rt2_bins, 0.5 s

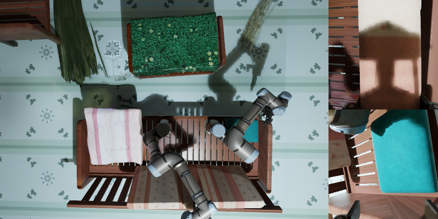R 91 -598 266, -63 15 -76, 74 -19 -65, 87. L -524 -5 467, 18 -1 -98, -98 -1 -18, 69. Camera 219 167 1898, -2 4 -100, 0 -100 -4

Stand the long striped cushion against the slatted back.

0 128 128 128 128 128 128 0 128 128 130 127 129 128 167
